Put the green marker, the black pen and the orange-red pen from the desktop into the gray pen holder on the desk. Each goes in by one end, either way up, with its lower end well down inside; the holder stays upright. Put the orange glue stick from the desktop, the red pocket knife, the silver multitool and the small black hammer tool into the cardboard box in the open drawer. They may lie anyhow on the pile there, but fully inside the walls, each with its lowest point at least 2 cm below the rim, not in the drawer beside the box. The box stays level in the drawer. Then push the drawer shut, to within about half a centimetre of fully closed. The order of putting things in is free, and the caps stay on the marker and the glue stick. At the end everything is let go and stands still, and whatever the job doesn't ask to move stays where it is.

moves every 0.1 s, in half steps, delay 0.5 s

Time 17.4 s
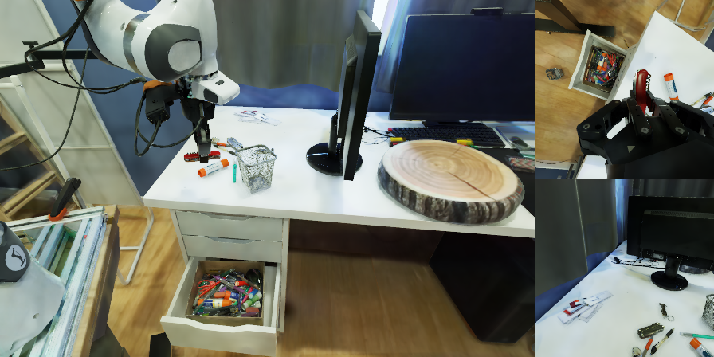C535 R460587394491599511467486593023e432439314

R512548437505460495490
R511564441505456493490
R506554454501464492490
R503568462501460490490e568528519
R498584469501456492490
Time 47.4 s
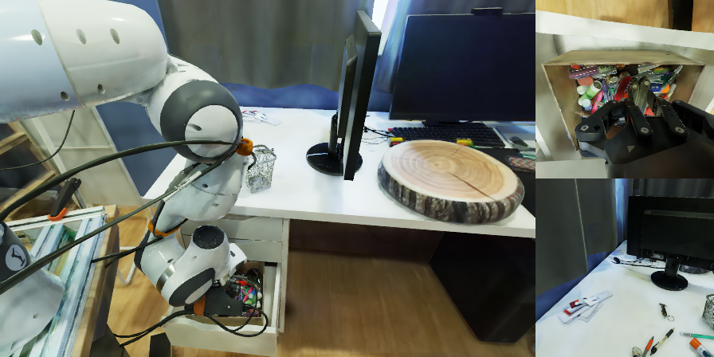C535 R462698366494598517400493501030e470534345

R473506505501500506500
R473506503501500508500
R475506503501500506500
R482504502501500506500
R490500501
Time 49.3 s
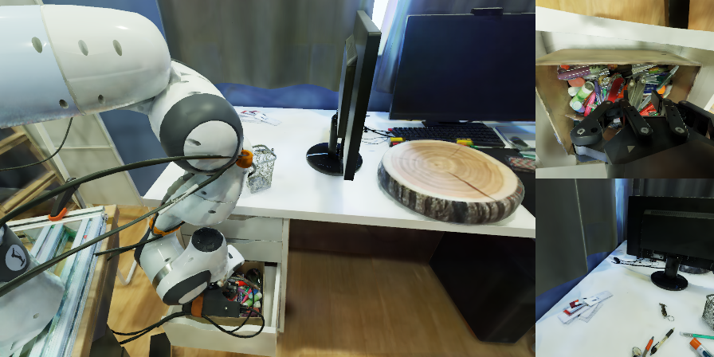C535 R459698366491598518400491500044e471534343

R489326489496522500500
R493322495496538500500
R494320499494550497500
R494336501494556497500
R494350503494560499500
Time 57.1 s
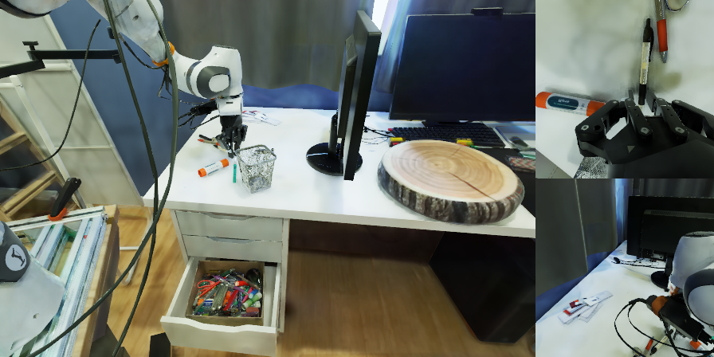C535 R469623459500600498560502580028e414490379

R498506498500498500485
R498506498500498500491
R498506498500498500491
R498506498500498500491
R498506498
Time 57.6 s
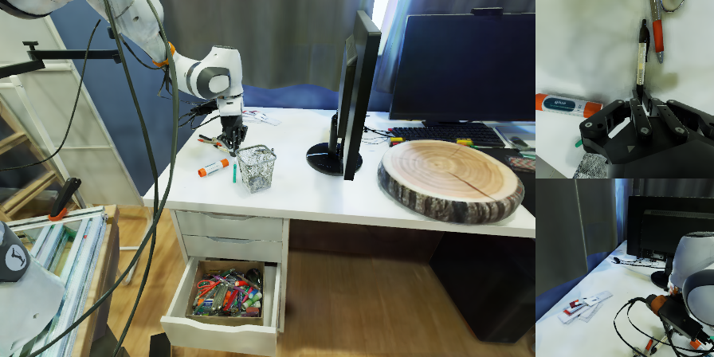C535 R470623460500600500560500580013e414490379

R498506498
R498506498
R498506498
R498506498
R498506498
R498500498
R498492498
R499468494
R501442492
R507406473493496493491
R514372453488494486491
R520360420479490475491
R517360397472488468490
R515370381468490464491
R514380373467490460491
R516386371467492458491
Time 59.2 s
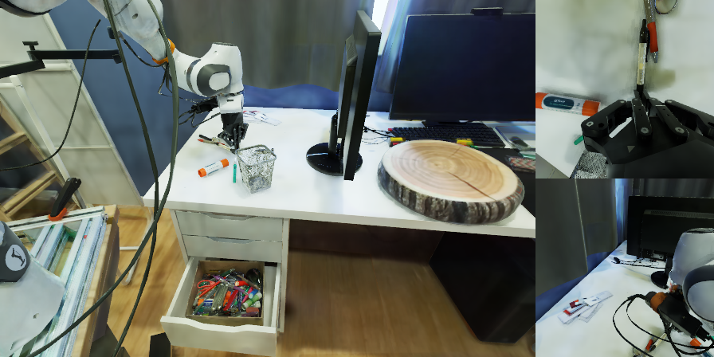C535 R471619461502600500560498580010e413488378

R520388372469492458491
R522388374471492458491
R524388376473492458491
R524386376477492461491
R524384376480494463491e439426426
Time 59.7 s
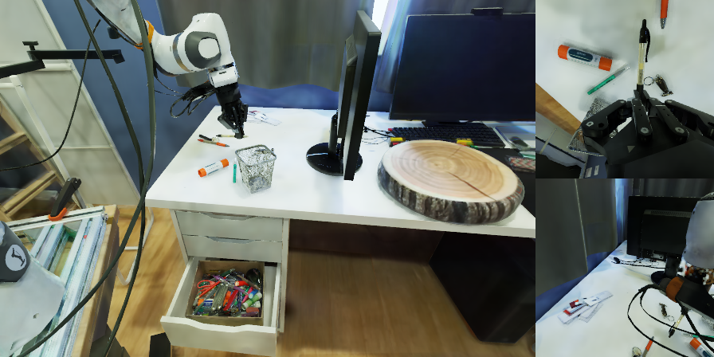C535 R478599449524596488551498586010e401476373

R518396387487496474491e463420423
R515410399494498487491
R505438426
R498460449
R494476469
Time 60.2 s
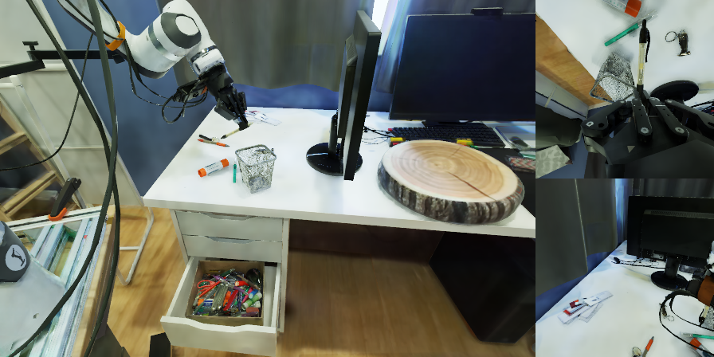C535 R484582431551582475544500590010e386469367

R491482479
R492482483
R492484487
R493486493
R494490497
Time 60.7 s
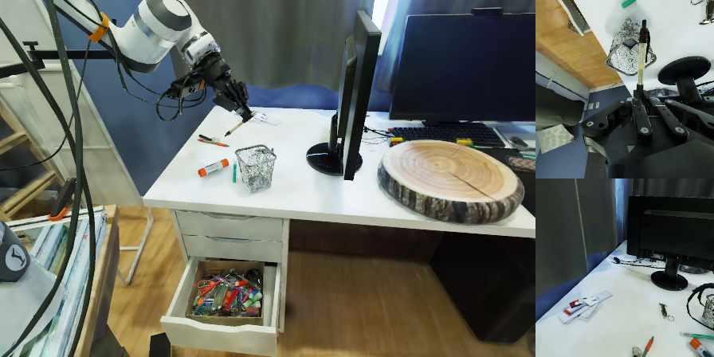C535 R488571419559575471543501590010e381462360

R498494500
hold
hold
R504502502
R504502502
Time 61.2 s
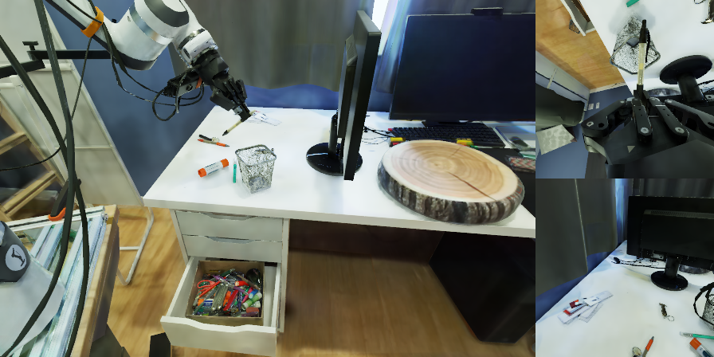C535 R487569417559576472542501591010e382458357

R504502502
R504502502
R504502502
R504502502
R504502502
R504502502
R503500504
R501500504
R501498504
hold
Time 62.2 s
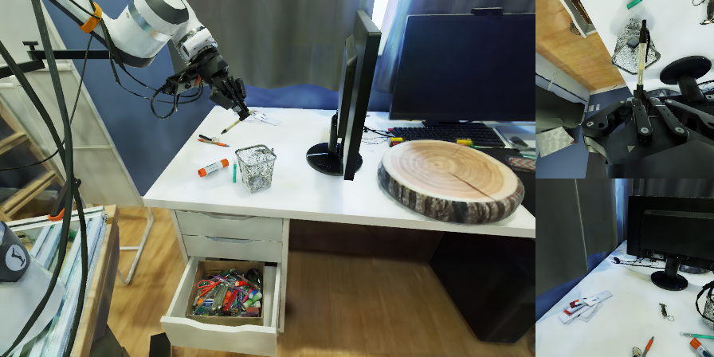C535 R486568416558577472543501591010e383457356

hold
hold
hold
hold
R509492493495502489490
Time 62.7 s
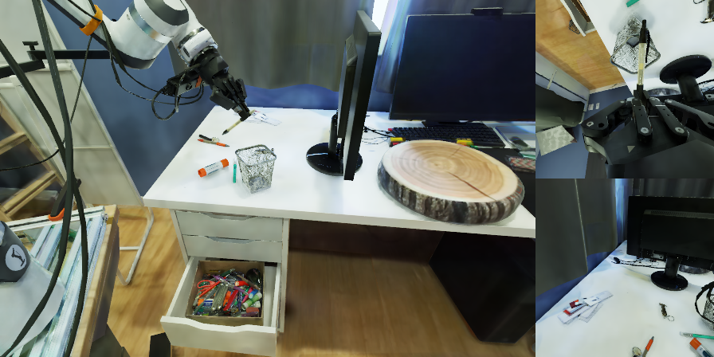C535 R487568417559576472542500591010e382458356

R520484488491502479491
R528478485482502466491
R530472484477500455491
R530472484474500448491
R532470484472500446490
R536474484472500446491
R540478483474500446491
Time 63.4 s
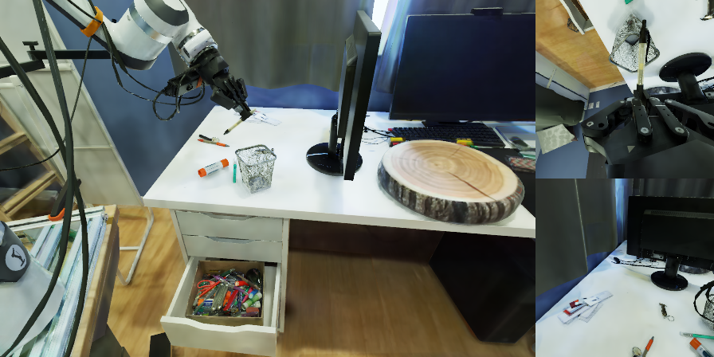C535 R488568416561574471543500590010e381460357

R536508488481500459490
R527538493487500472490
R514564498492500483490
R510578501495500491491
R507578505
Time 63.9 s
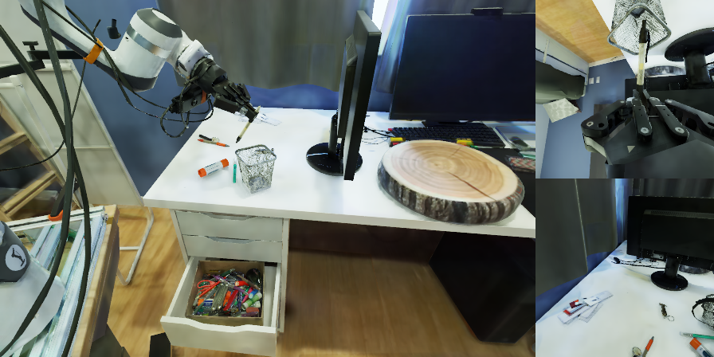C535 R493567414577552463543501590010e371472363

R509562507
R509552507
R507546507
R505542507
R503538504
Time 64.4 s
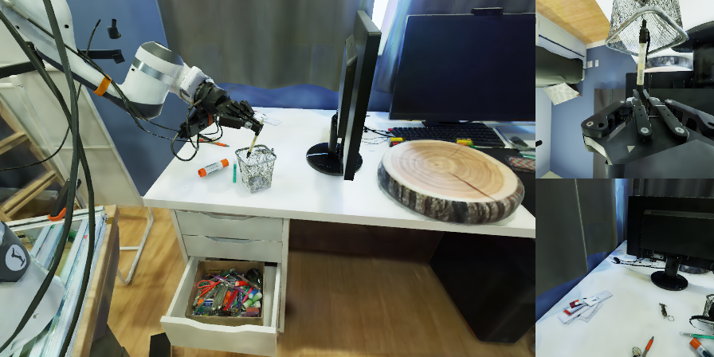C535 R495576411584537460542501591010e366487369

R501534504
R501528504
R502526502
R504526502
R504526502
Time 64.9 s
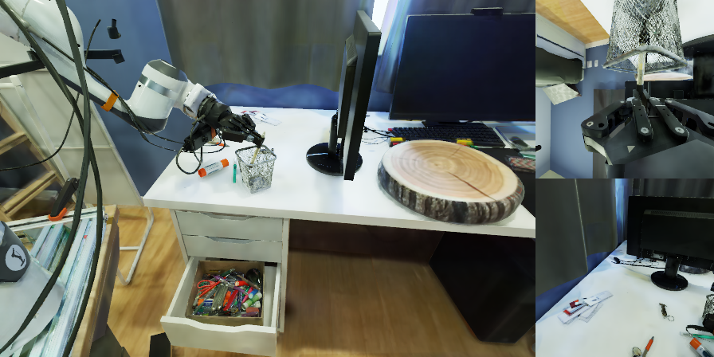C535 R496585412584536460542501591010e367494372

R504524502
R504520502504502502516
R502514502504502502515
R502512502502502502515
R502510500502502502506
